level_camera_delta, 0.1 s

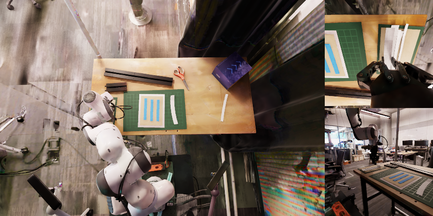R -374 1240 279, -4 100 0, -100 -4 1, 26. Camera 1308, 0 97 24, 100 0 0

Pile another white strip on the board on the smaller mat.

R470501498499503495475
